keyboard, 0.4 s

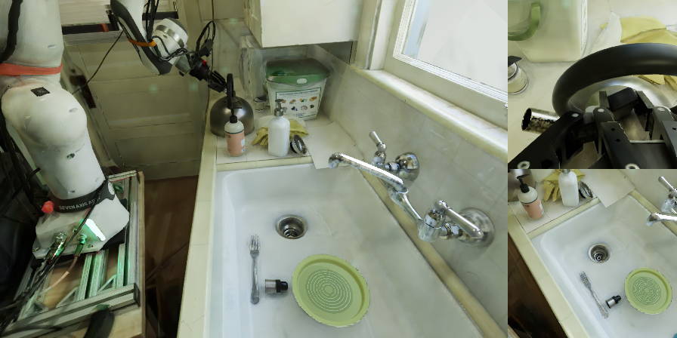R -113 342 1022, 76 65 4, 2 4 -100, 31. Camera 509, -3 58 81, 100 5 0

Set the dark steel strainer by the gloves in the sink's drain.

> s2 z16
